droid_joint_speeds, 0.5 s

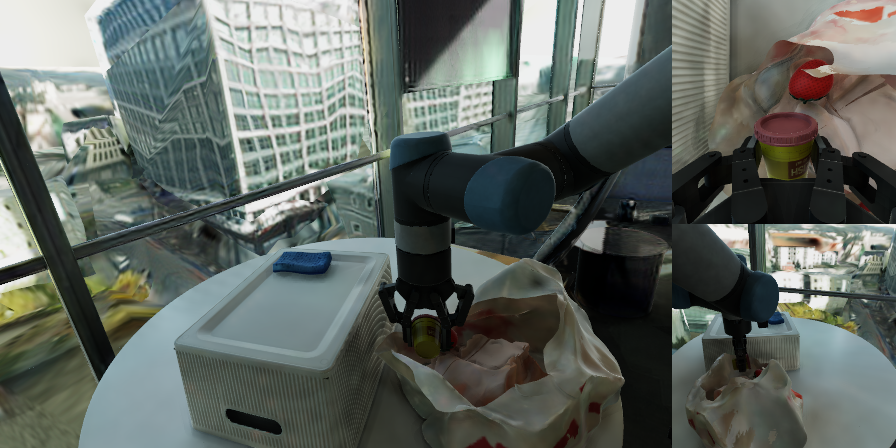R joints -184 -78 118 -128 -90 43, 495 97 127, -1 0 -100, -74 -67 1, 41. Camera 169 431 491, 80 -49 -34, -55 -83 -11

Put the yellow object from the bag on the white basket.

[0.00, -0.15, -0.16, 0.31, 0.00, 0.00, 0.99]
